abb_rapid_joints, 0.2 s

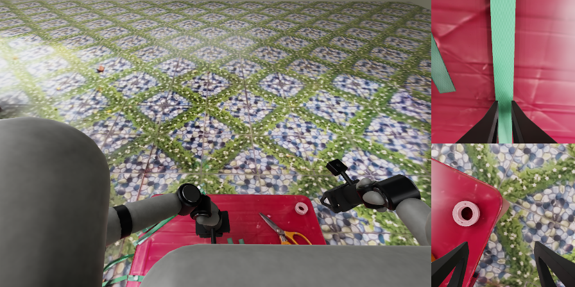R joints 23 49 10 -125 14 58 -29, 425 -317 103, 40 17 -90, 41 -91 1, 65. L joints -17 37 -60 -95 -80 -29 -59, 339 72 16, 1 -1 -100, -9 100 -1, 12. Torso joints 505. Base. Camera 63 60 733, 69 1 -72, 1 -100 0
T_ROB_R: MoveAbsJ [23.3,48.8,10.2,-124.9,14.1,57.9,-29.1], vmax, fine, tool0;
T_ROB_R: g_MoveTo 65.4;
T_ROB_L: MoveAbsJ [-16.5,36.7,-60.1,-94.5,-79.6,-29.5,-59.0], vmax, fine, tool0;
T_ROB_L: g_MoveTo 12.3;
Set_torso [505.4];
Set_base [0.0,0.0,0.0];

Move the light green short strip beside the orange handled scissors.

T_ROB_R: g_MoveTo 65.7;
T_ROB_L: MoveAbsJ [-17.0,38.4,-60.5,-97.3,-77.8,-29.4,-60.5], vmax, fine, tool0;
T_ROB_L: g_MoveTo 7.6;
